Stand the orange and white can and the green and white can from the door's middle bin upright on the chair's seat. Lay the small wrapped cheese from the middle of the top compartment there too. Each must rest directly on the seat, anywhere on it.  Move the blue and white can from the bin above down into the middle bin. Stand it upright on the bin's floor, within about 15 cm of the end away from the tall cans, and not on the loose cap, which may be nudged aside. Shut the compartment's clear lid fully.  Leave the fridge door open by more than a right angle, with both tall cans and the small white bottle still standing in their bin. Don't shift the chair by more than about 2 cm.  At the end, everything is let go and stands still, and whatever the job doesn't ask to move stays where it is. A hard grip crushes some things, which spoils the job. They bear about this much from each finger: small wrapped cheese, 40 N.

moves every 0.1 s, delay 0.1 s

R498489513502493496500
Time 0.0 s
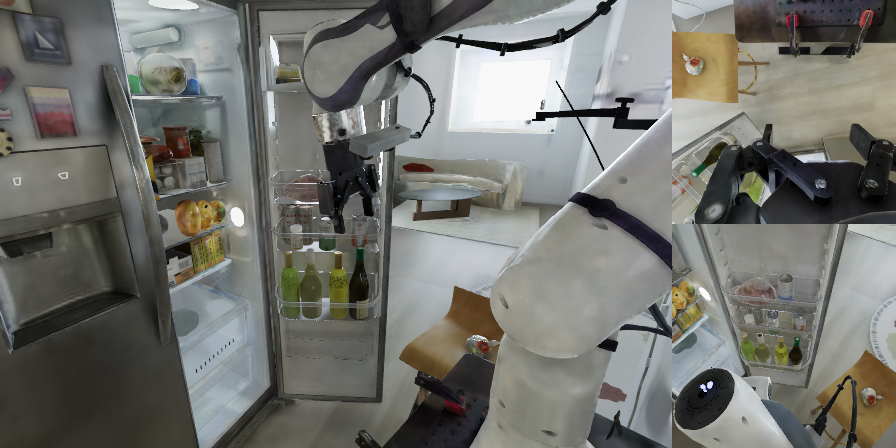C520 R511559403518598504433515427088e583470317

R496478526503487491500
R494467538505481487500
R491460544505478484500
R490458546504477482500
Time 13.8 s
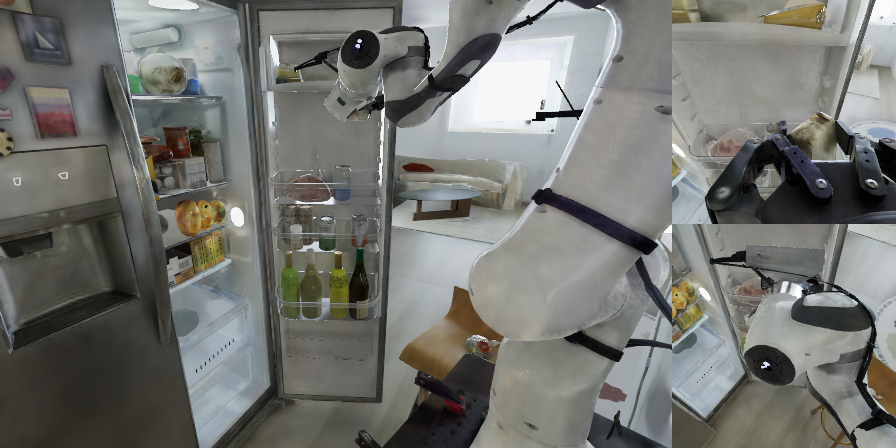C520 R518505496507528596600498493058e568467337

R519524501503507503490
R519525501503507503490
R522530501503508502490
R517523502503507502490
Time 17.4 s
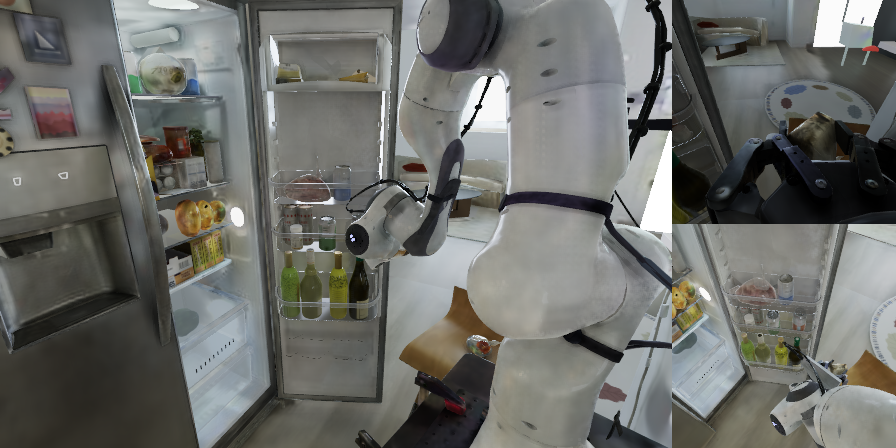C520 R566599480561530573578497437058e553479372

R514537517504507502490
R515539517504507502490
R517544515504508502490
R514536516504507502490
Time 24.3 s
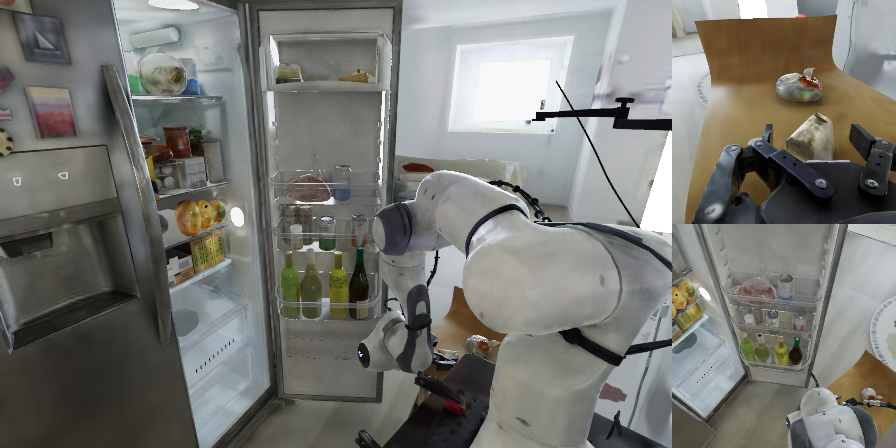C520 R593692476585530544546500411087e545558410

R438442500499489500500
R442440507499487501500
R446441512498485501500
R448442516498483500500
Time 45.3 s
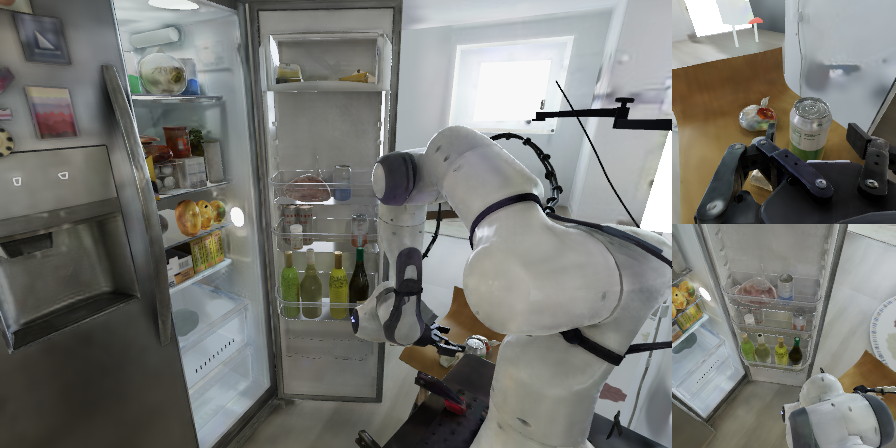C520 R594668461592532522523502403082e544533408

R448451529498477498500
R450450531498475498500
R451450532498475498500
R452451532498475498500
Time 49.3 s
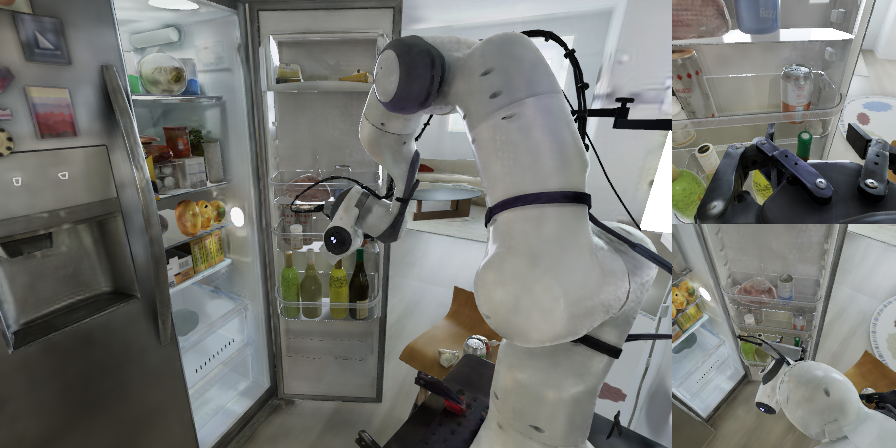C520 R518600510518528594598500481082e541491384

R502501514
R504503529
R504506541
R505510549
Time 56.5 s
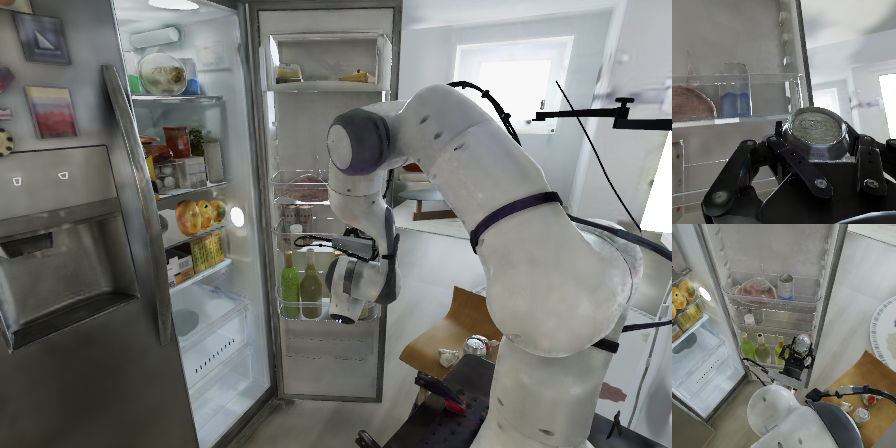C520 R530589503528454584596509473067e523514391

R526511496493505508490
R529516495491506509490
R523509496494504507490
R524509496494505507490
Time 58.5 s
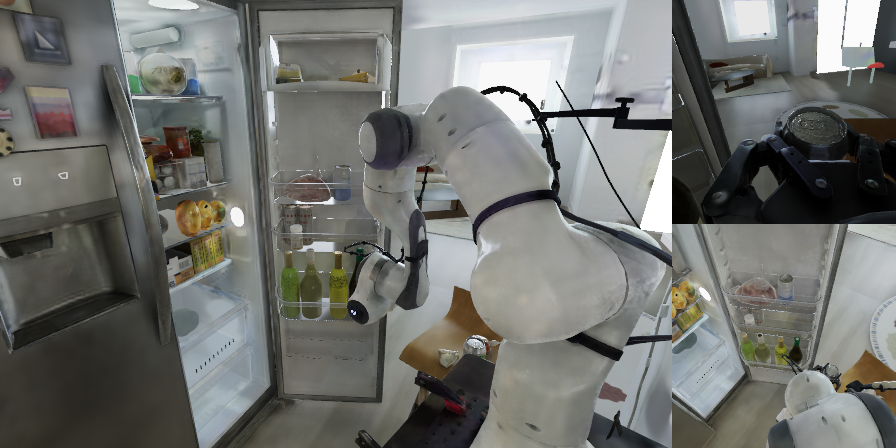C520 R570633496562510578578507437067e537514400

R523524506493507503490
R526529506492507503490
R521521507494506502490
R518525508495505502490
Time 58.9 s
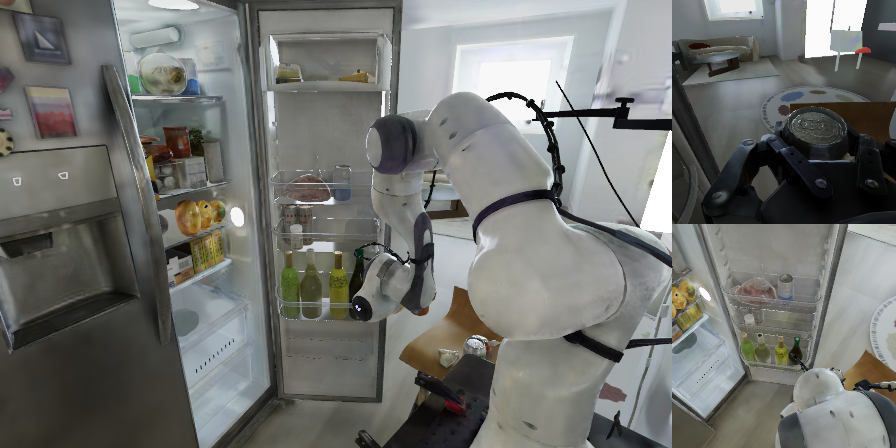C520 R577642494566520572573503432067e541517403

R516529508496505501490
R515536508496504501490
R512528509498503501490
R509531510499502500490
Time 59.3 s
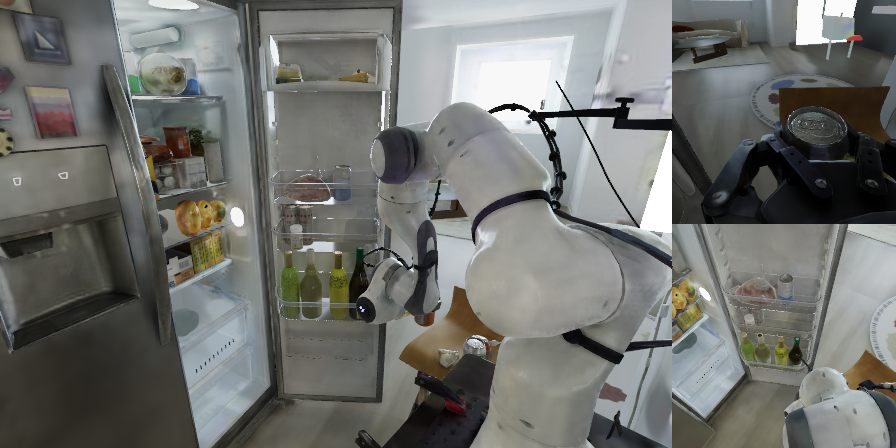C520 R582652494569527567570501428067e544523406

R506534510
R504537511501502499490
R503531510
R502528511
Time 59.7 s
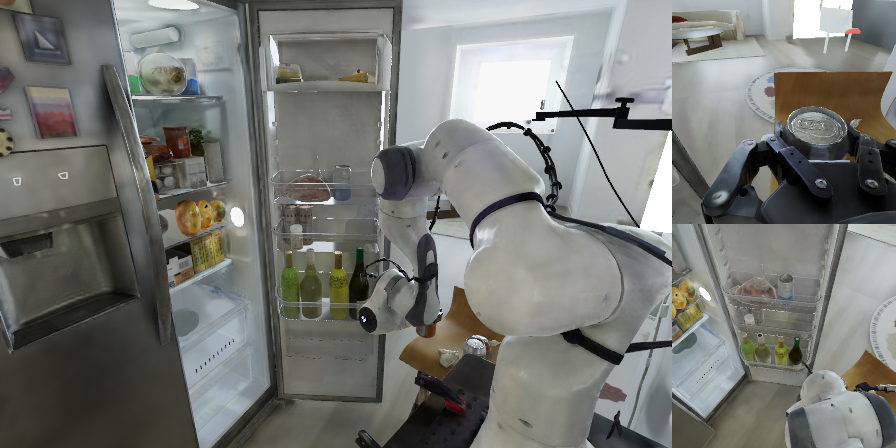C520 R583663493570529565569499427067e544531408

R502523512
R502519512
R502515511
R502512511
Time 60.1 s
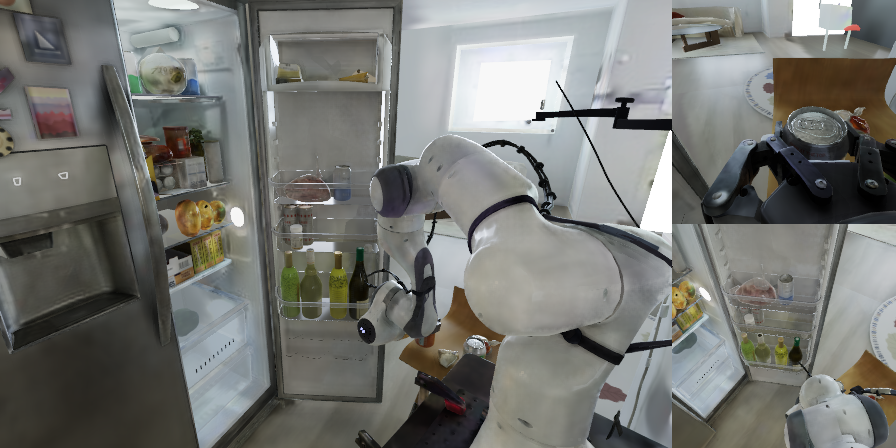C520 R583672493570530565568499427067e544540410

R502508510
R502506510
R503504510
R503503509
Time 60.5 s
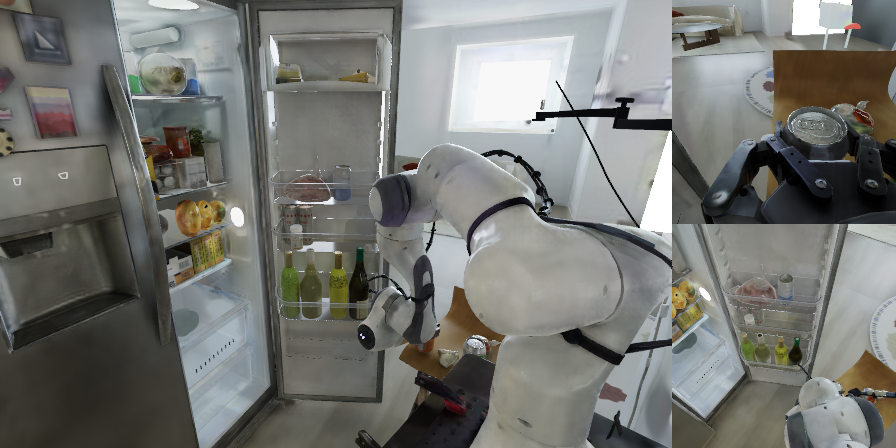C520 R583676494570530565568499427067e544544410

R503503509
R503501509
R502498509
R502498507
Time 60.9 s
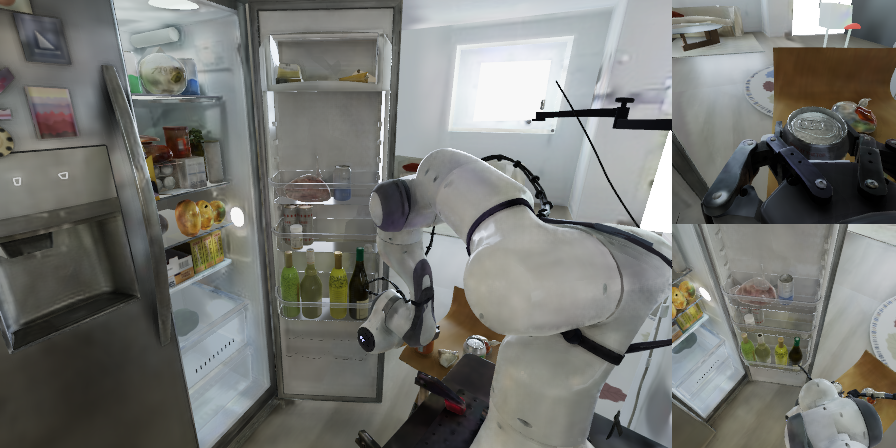C520 R583678494570529565568499427067e544547410

R502498506
R502498506
R502498505
R502498504
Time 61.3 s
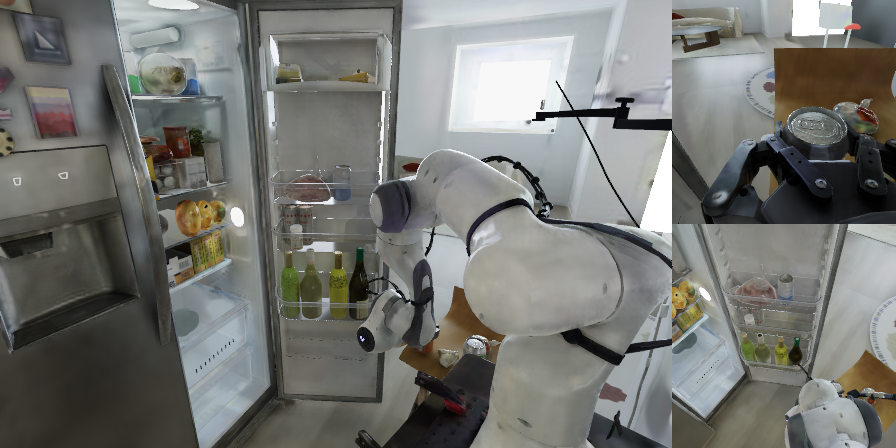C520 R583678495570529565568499427067e544547410

R502498502
R501498501
hold
hold
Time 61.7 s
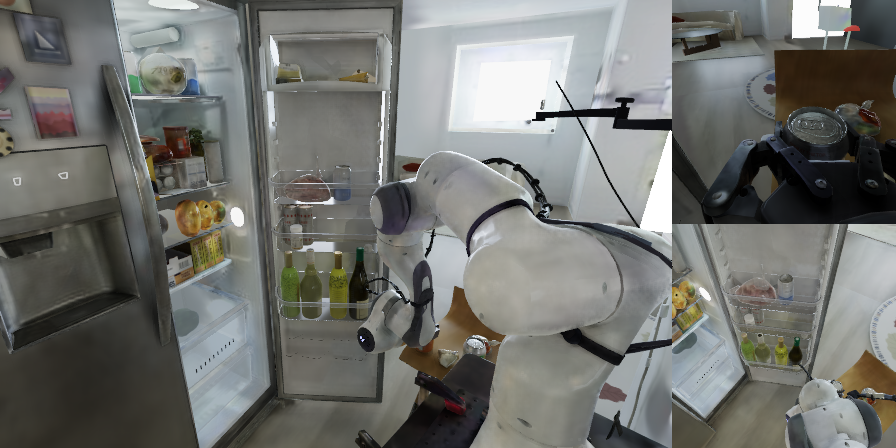C520 R584678496570528565568500427067e545548410

hold
hold
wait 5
R500498499500500500521
R500498499500500500521
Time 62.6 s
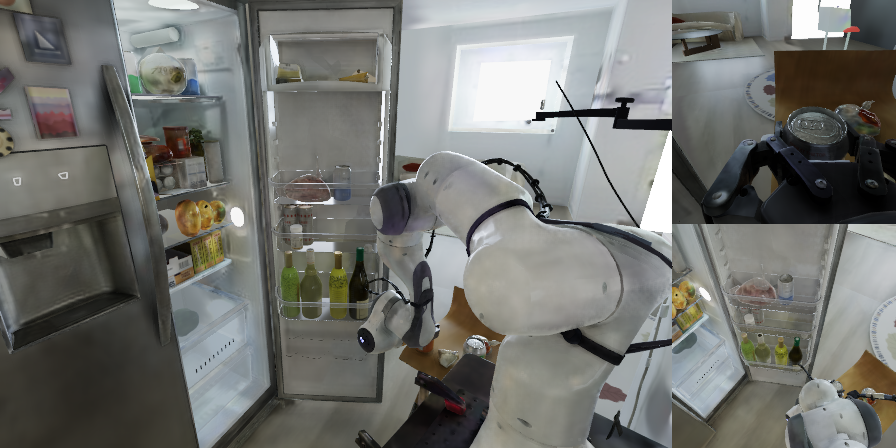C520 R584678496571527565568500427067e545548410

R500498499500500500521
R499500499499499501514
R488495489
R478490479
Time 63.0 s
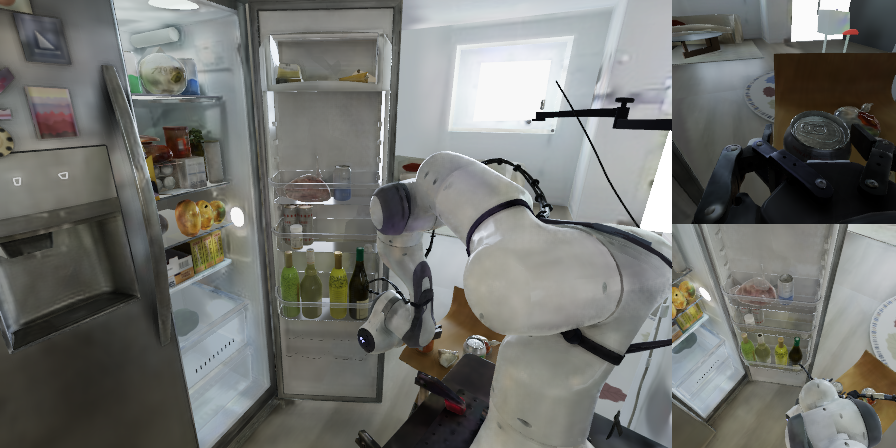C520 R584677496571526565568500427088e544548410

R469484470
R474484472
R468473469500499501495
R464464466500498501495
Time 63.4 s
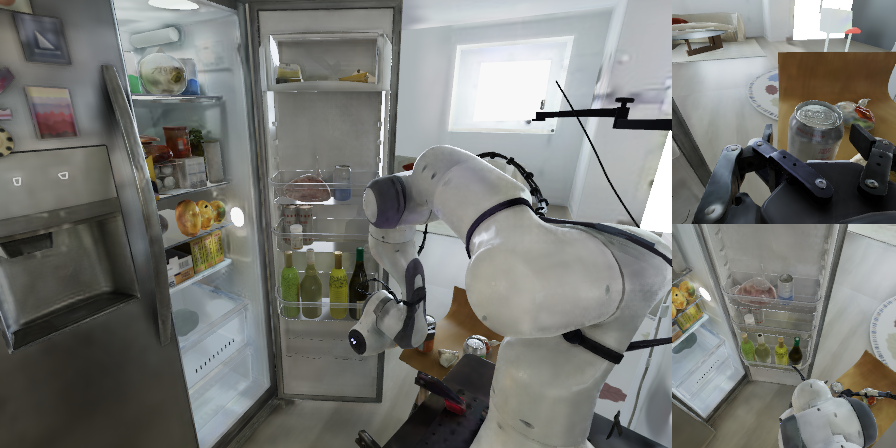C520 R576675491570527566569500428087e540543409

R462449476499495501500
R461436486499492501500
R464427497499489501500
R468423503499488501500
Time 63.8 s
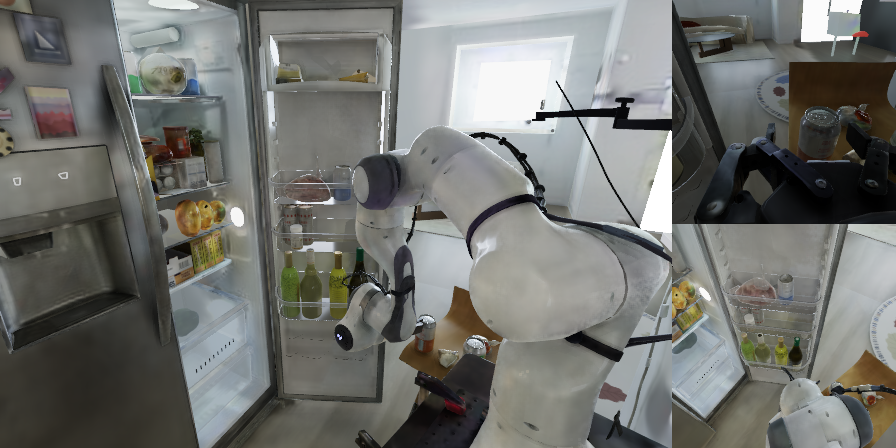C520 R563663487566526570573501431082e535532405

R469423507498486500500
R470425508496485500500
R469428508495484500500
R468430507495483500500
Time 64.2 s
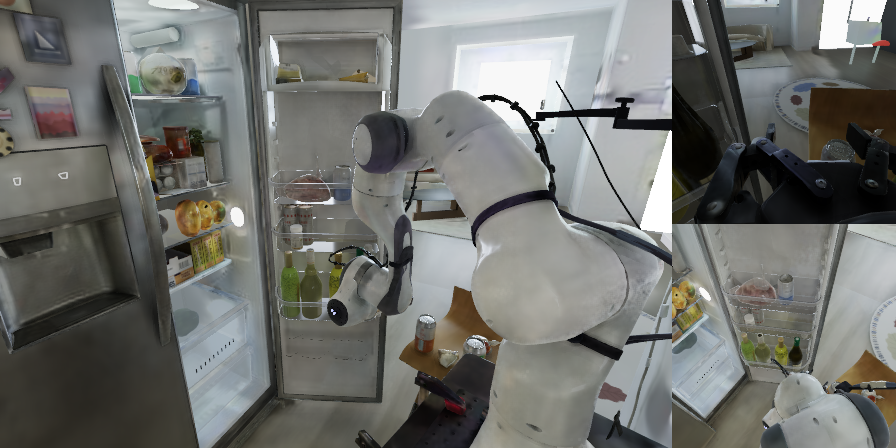C520 R553640492558524578580502440082e534514398

R467431507495483500500
R466432506495483500500
R466432506495484500500
R466432507495484500500
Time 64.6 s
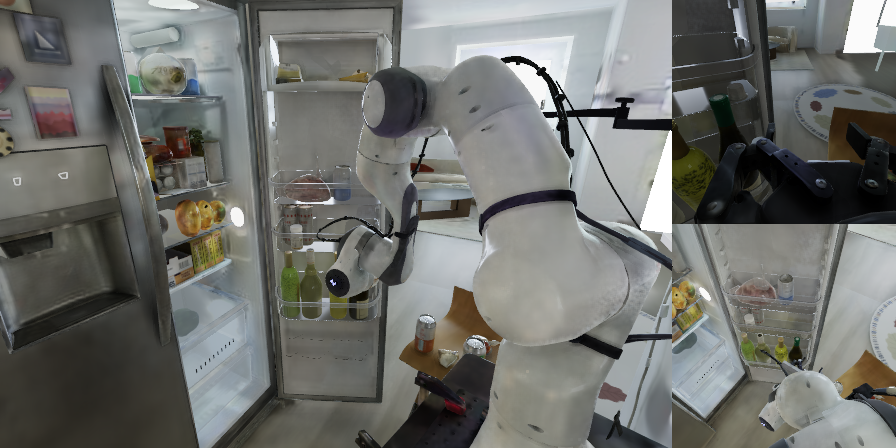C520 R542620497546525585588502452082e538499389

R466432507495484500500
R466432508496483499500
R466432508496483499500
R466433507496483499500
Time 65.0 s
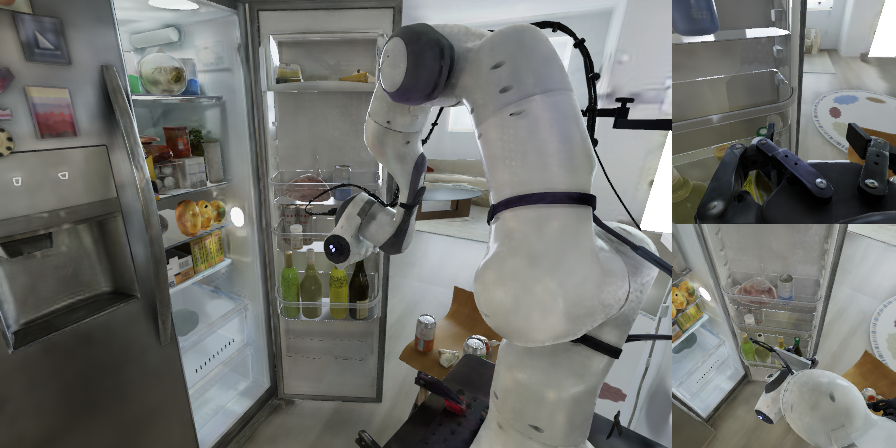C520 R531599502534525591593502465082e543487380

R466434507496483499500
R465434508496483498500
R464434511497483498500
R464433513497483498500
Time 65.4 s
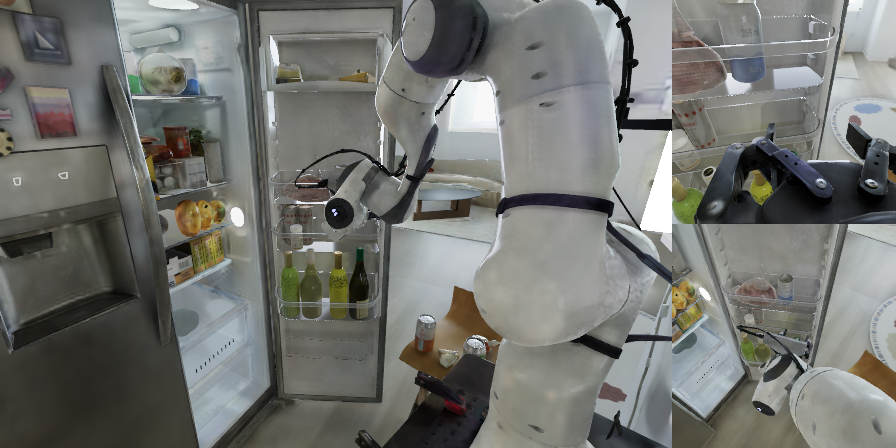C520 R521578505521526594598502478082e549480371

R464434515497483498500
R464434516497483498500
R475455512497487498500
R486476508498491498500
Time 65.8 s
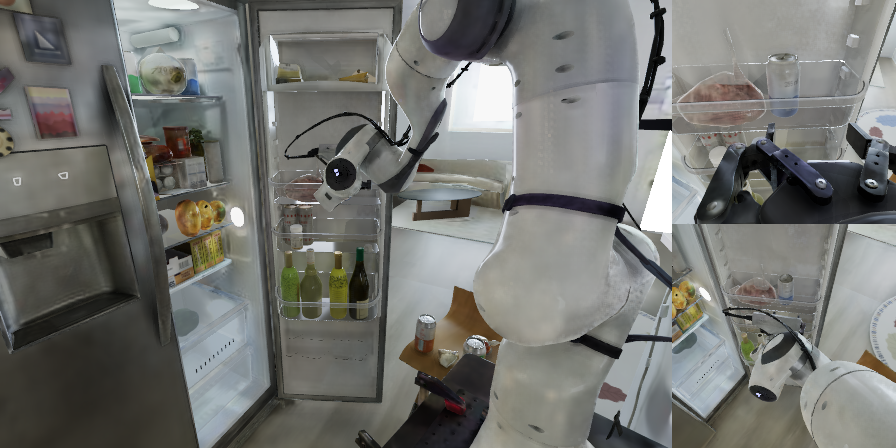C520 R510558509507526596600502492082e552476366

R495496504497495498500
R499505502497496498500
R499506502497496498500
R499506502497497498500
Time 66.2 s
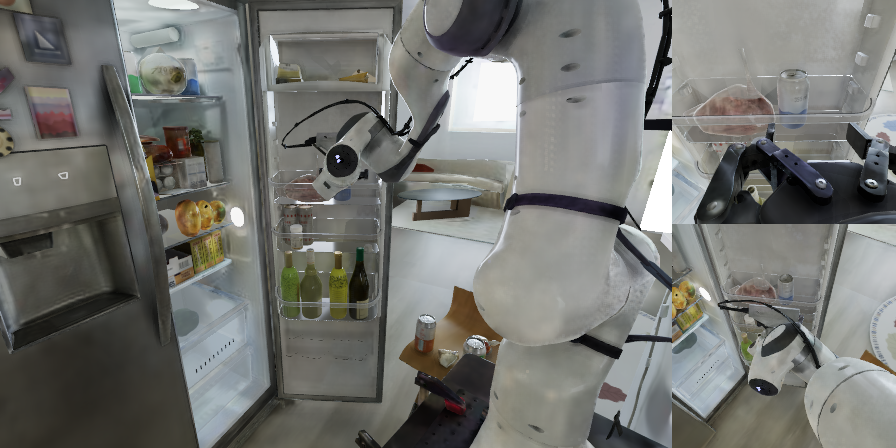C520 R508553509504526596600502495082e553475364

R500504503498497498500
R499503504
R498502504
R498502503
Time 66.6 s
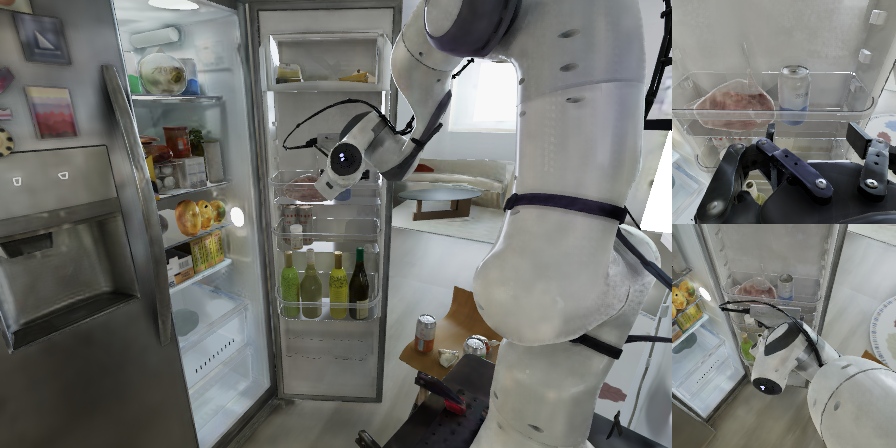C520 R508554510502528596600500498082e554475365

R498501502
hold
hold
hold
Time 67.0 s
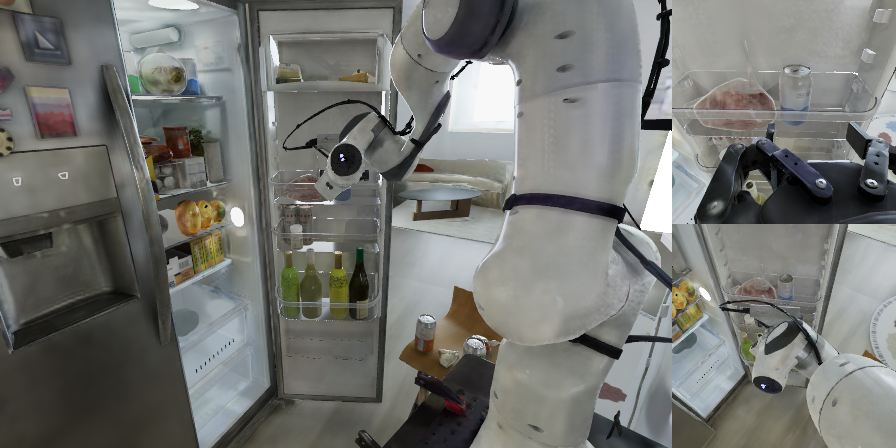C520 R508554510502528596600500498082e553476366

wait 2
R498501514
R497503528499500500500
R496505538
R498507547
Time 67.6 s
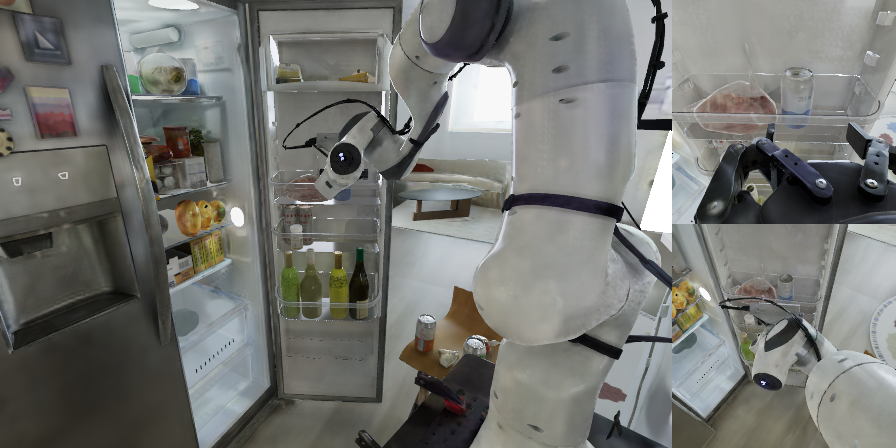C520 R507554513501528596600500499082e552477368

R498508552
R498508550
R497507552
R497506551
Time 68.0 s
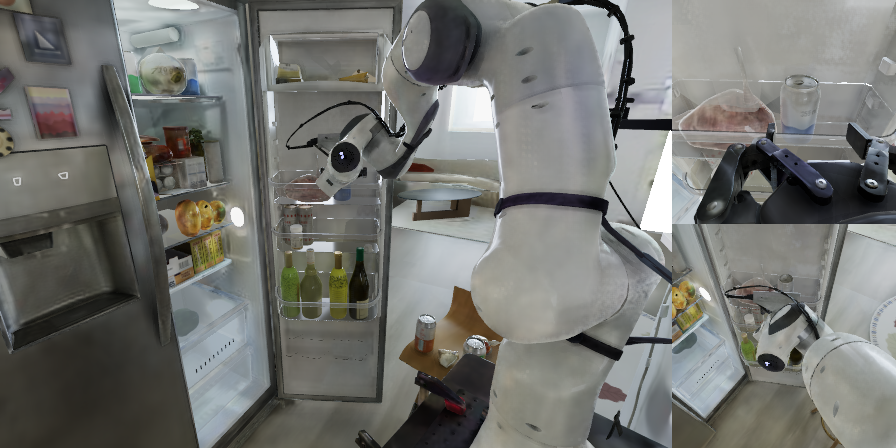C520 R508555526501528596600499499082e549483377

R497504549
R497503538
R497503533
R497503529
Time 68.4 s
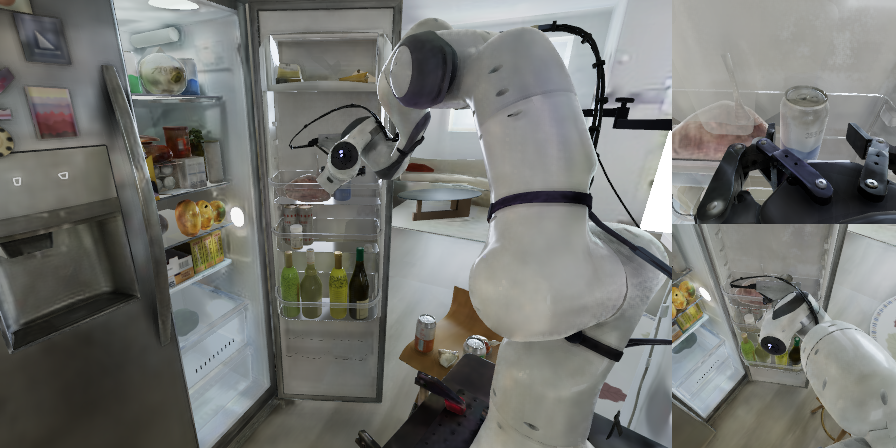C520 R508556538502529596600499499082e548490385

R498502526
R498502524
R499502520
R499502518
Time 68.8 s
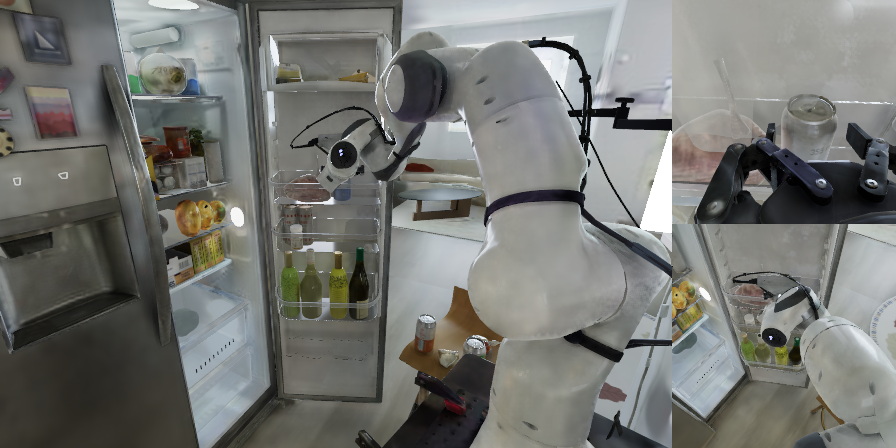C520 R507556544501529596600499499082e547495390

R499501516
R500501515
R500501514
R500501512
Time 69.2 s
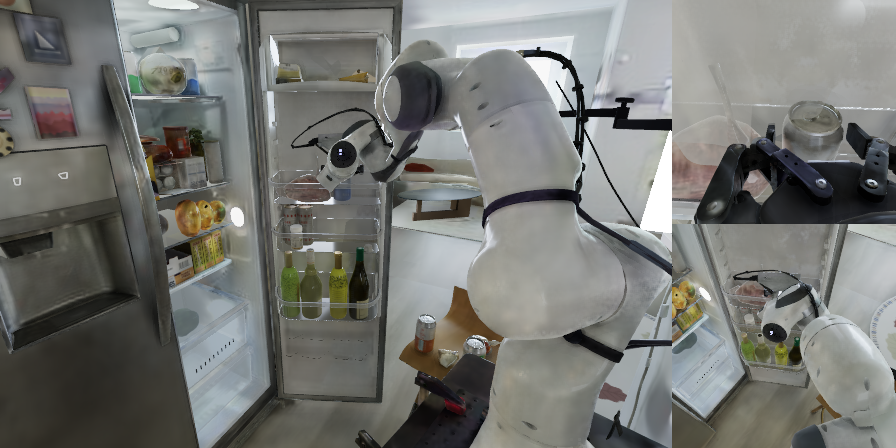C520 R507556548501529596600499499082e546498392

R500502509
R500502507
R501501505
R501501504
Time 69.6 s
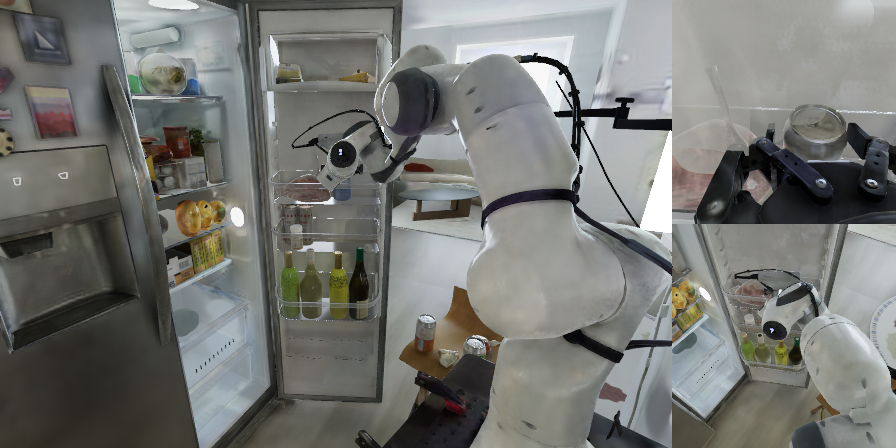C520 R507556550501529596600499499082e546499394

R501501503
R501501502
R501501502
R501501501
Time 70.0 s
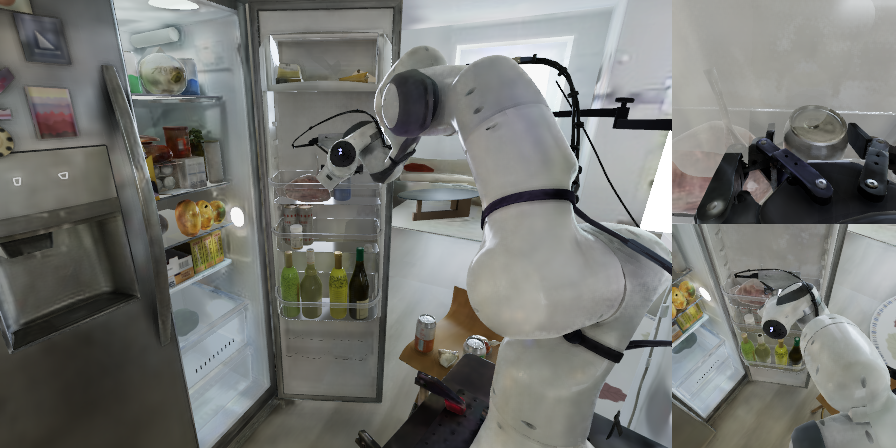C520 R507556550501529596600499499082e546500394

hold
hold
hold
hold
R500500500500500500460
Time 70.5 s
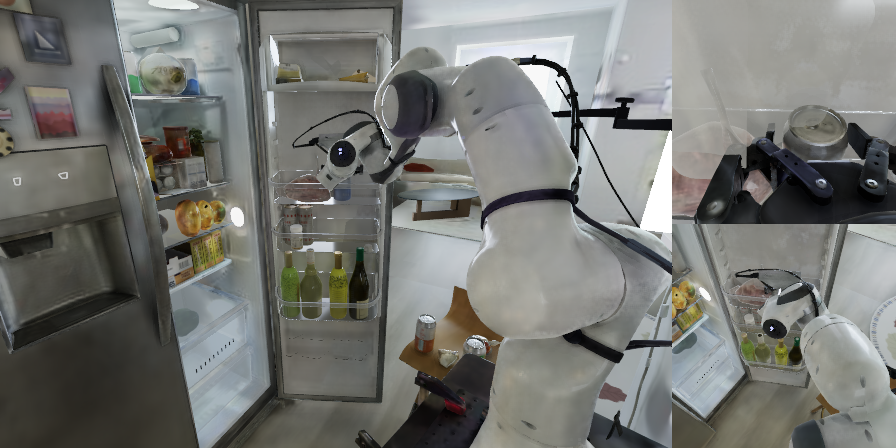C520 R507556551502529596600500498082e546500394

R500500500500500500460
R500500500500500500460
R500500500500500500460
R500500500500500500460
